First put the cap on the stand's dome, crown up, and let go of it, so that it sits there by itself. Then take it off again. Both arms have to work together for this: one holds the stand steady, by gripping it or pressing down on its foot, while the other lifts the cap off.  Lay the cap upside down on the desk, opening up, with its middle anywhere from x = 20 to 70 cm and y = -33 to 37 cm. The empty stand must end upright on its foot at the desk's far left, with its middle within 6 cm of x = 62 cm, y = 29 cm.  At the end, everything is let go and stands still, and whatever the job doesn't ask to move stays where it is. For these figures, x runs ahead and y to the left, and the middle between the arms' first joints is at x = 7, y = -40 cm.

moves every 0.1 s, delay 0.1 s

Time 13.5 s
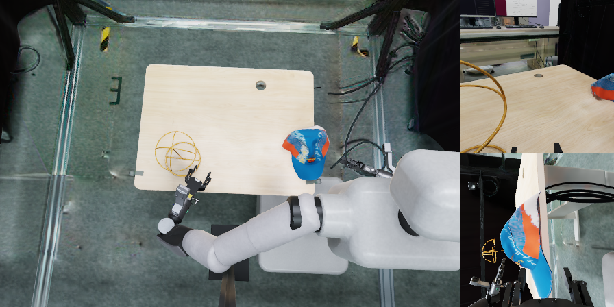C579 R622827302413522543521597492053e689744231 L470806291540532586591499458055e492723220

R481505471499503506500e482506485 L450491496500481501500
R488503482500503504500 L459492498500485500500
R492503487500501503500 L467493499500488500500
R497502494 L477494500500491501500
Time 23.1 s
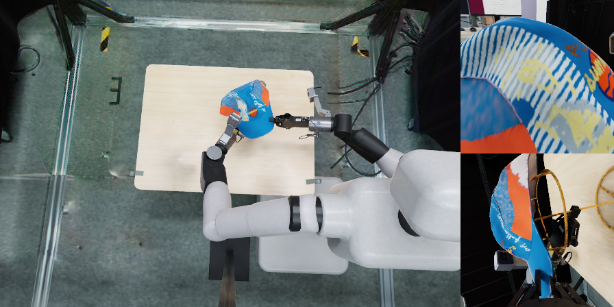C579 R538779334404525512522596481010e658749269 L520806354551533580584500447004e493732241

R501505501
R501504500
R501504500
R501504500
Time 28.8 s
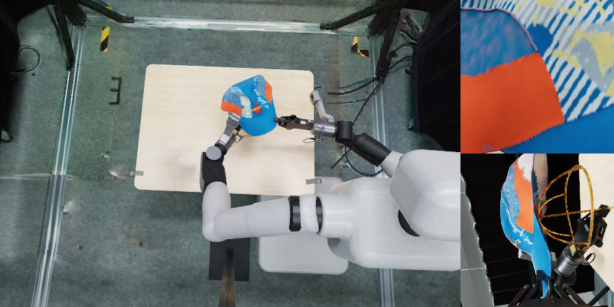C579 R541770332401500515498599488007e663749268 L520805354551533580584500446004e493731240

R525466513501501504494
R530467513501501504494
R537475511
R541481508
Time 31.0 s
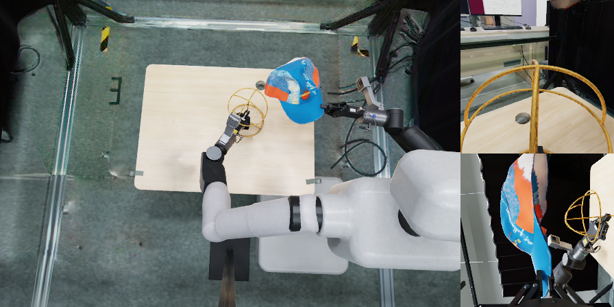C579 R579753338401496516495600494007e688742262 L520805353551533580584499446004e492731240

R500514504529504493494 L490486505501496500497
R499518503539504491494 L480485509502492500497
R499523503546504488494 L471487512501489500497
R500526504548503486494 L462492516501485501497
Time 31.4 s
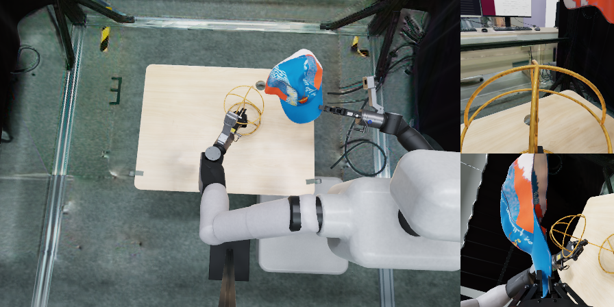C579 R580759340402498521508590544007e688743261 L514802355544533584589499454004e491729238

R500526505549503485494 L456494519501483501497
R500527505549503484494e494504500 L454496519501482500497
R500526505549503484494e492505499 L453495520501481500497
R499525505548502484494 L453495520501481500497
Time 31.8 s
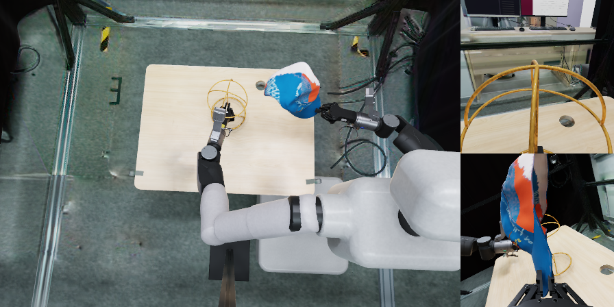C579 R580770343404504526526531591007e688742263 L496801362521534592597500478004e492730238

R499527504547501482494 L453494520501481500497
R498525505548500482494 L453494520502481500497
R498524506548500481494 L453494521502481500497
R499522506542500482494 L453495521501481500497
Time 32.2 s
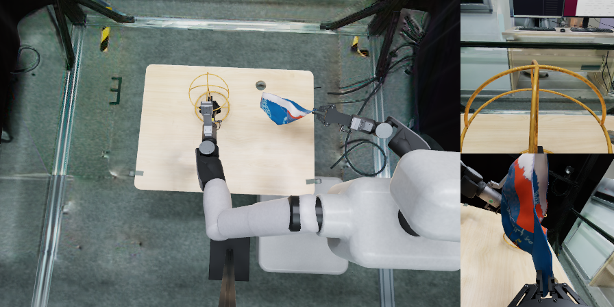C579 R580781345406509532525455586007e685743264 L477801369495534594600500505004e495734242

R499513503527499489494 L472493514501489501497
R498513503526499489494 L472493514502489501497
R498510503523499491494 L479496509501492500497
R498514503527498488494 L472494513501489500497
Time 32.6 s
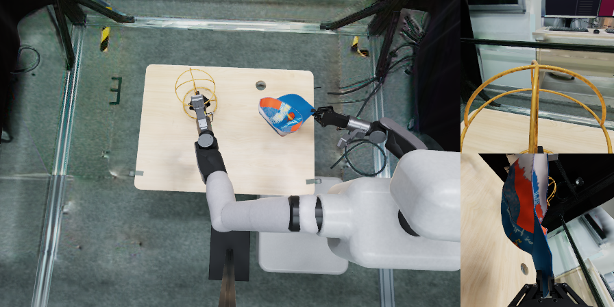C579 R580788346408512537512418555007e683744265 L464801374478534592597500524004e498737248

R499521506539498482494 L459495517501484500497
R499523505535498483494e490502506 L452493520502481501497
R498522504527497486494 L453493521502481501497
R498518505516498492494 L461496518502484500497
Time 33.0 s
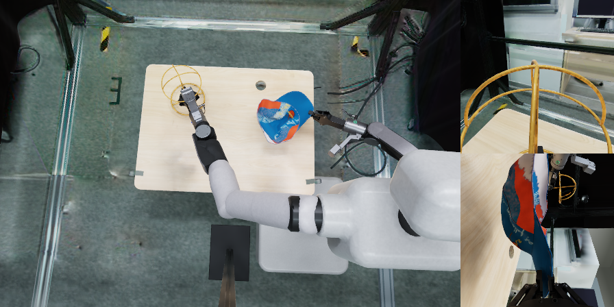C579 R581797348410515540488401510007e680744267 L448801379457534584589500545004e503738259

R498515504508499496494 L467498516501487500497
R498510503504500498494 L478502511501492500497
R498506501 L487504508501495500497
R498506500 L494505505
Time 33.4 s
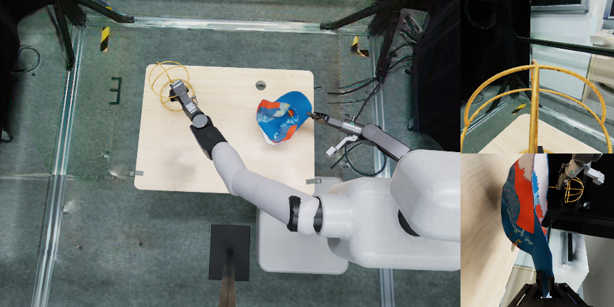C579 R580803349410515542482402498007e677745269 L437803383445533577581500558004e508736276

R498508500 L498503504
R498507500 L498500503
R498505501 L498500501e504492513
R499502501
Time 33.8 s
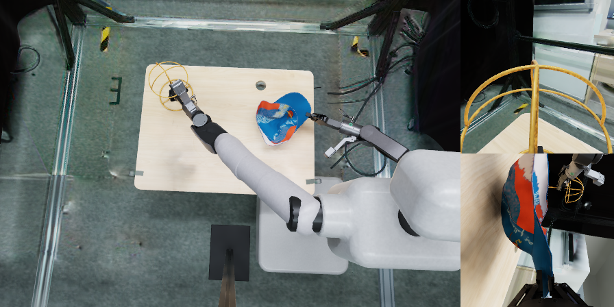C579 R580805349410515542482402498007e675745270 L436805384444533576580500560004e512731287

hold
hold
hold
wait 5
R499500500500500500530 L500500500500500500527
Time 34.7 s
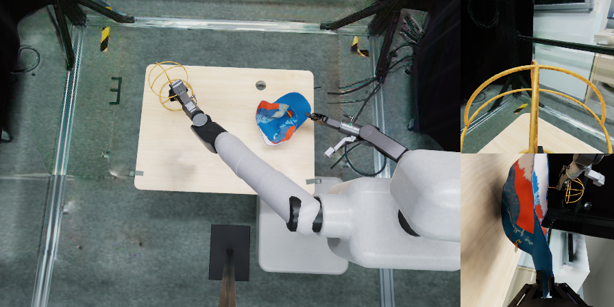C579 R580806350410515541482402498007e674745270 L436805384444533576580500560004e512731288

R499500500500500500530 L500500500500500500527
R500500500500500500523 L500500500500500500520
R501501500500500500506
hold
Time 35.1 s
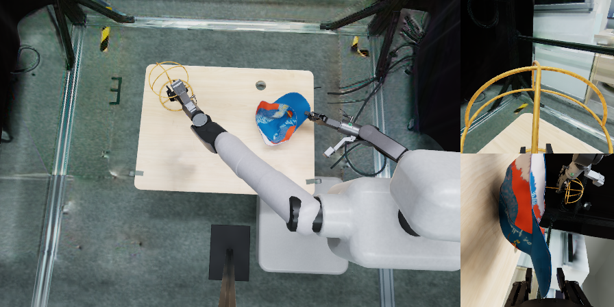C579 R580806350410515541483402498035e674745271 L436805384444533576580500560029e512731288

hold
hold
R503499498500500500524 L502499497500500500520
R506499497500500500524 L505499493500500500520
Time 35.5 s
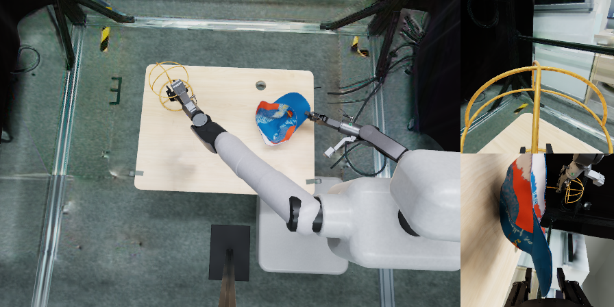C579 R580806350410515541483402498039e674745270 L436805385444533576580500560033e512732285

R514499493500500500515 L511499484500501500512
R520498491 L516499479
R528493488 L520498472
R532489486 L523499469
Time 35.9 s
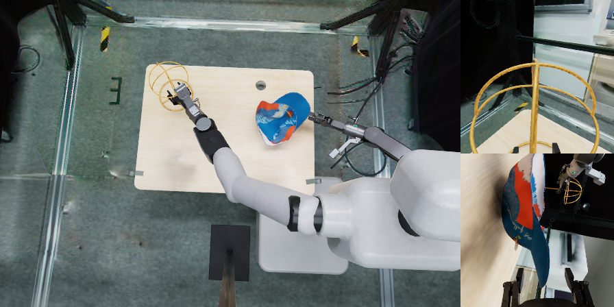C579 R586804347410515541483402497058e680744268 L441803378444533576580499560049e507739267

R531488486 L524499467
R528488487 L524498467
R520490491 L521498471
R514494494 L519499475
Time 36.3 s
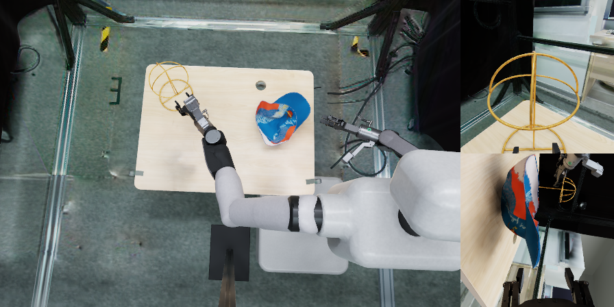C579 R596799342410515541483402497058e691741262 L450802366444533576580499560049e505741249

R507497496 L513499482
R504500498 L509500488
L504500494
L501500498
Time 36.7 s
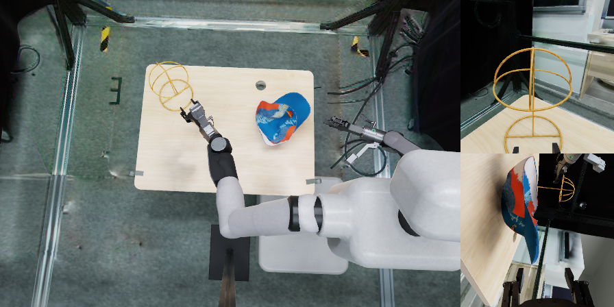C579 R599797341410515541483402497058e693740260 L455802360444533576580500559049e504741241

hold
hold
hold
hold
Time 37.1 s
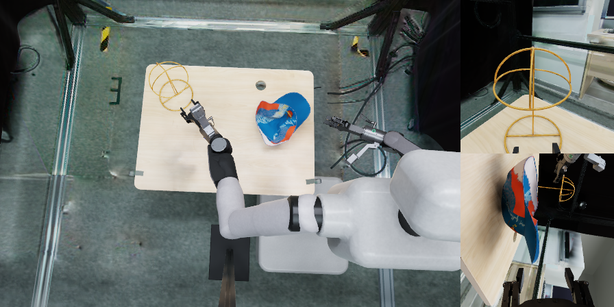C579 R599798341410515541483402497058e694740260 L455802360444533576580500559049e504741241

hold
hold
hold
hold
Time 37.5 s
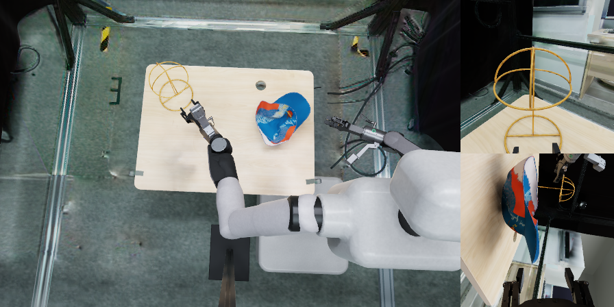C579 R599798341410515541483402497058e694740260 L455802359444533576580500559049e504741241

hold
hold
hold
hold
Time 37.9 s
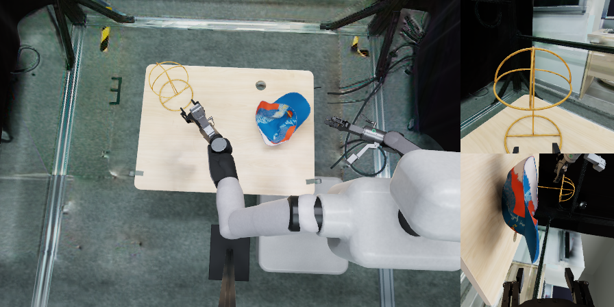C579 R599798341410515541483402497058e694740260 L455802359444533576580499559049e504741241

done
